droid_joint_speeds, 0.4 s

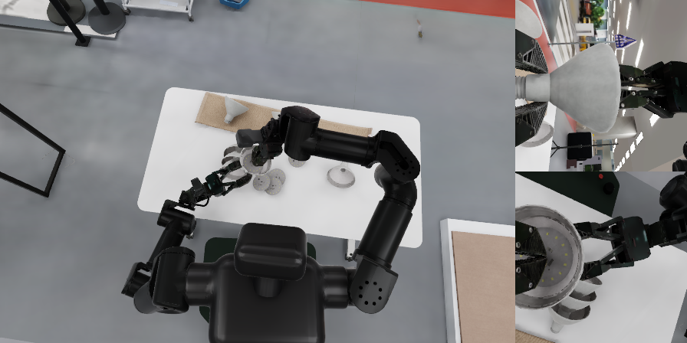R joints -104 -27 93 -106 -51 57 51, 411 37 261, -9 34 -94, 97 24 -1, 0. L joints 9 30 -14 -101 27 -18 -45, 405 56 202, 45 -89 12, -89 -46 -5, 33. Camera 13 33 1354, 31 -1 -95, 2 -100 1

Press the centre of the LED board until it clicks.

[0.04, -0.01, -0.06, -0.01, 0.07, 0.04, 0.05, 1.00, -0.01, -0.01, 0.00, 0.02, 0.00, -0.01, -0.01, 1.00]
